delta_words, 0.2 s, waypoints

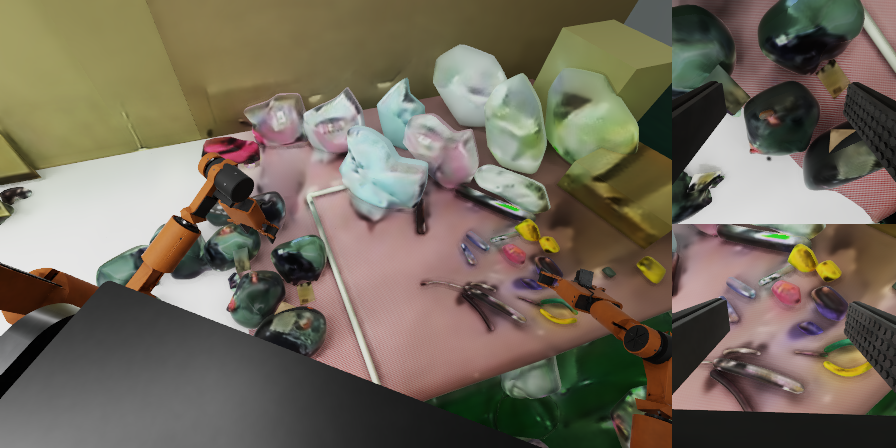R 581 744 397, 24 66 71, 95 0 -33, 73. L -209 733 516, 7 98 19, 92 1 -40, 73. Base. Head 20 53. Camera 1024, 0 80 61, 100 0 0

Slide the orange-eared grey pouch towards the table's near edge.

R down 29 near 1 tipaway 0 L down 28 tipaway 0 B500500501 E499500
